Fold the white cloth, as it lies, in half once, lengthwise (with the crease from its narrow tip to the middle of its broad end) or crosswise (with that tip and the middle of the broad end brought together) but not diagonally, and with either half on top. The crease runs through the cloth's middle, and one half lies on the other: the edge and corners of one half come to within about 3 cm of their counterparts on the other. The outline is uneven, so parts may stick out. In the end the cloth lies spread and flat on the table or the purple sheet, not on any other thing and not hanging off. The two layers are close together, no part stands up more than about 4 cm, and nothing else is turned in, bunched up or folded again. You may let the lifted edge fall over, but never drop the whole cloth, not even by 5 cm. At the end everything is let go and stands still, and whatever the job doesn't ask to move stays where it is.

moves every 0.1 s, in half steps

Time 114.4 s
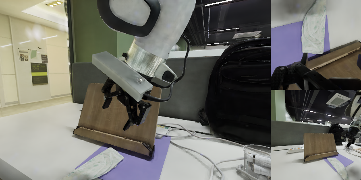C507 R481538347456585529429447547089e437398282

hold
hold
hold
hold
hold
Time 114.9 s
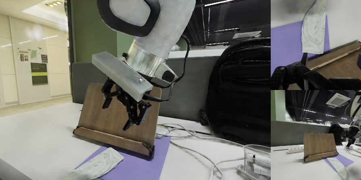C507 R481538347456585529429447547089e437398282

hold
hold
hold
hold
hold
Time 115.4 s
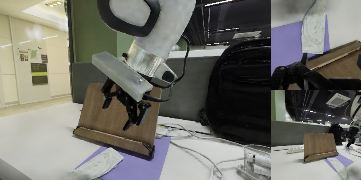C507 R480538347456585529429447547089e437398282

done
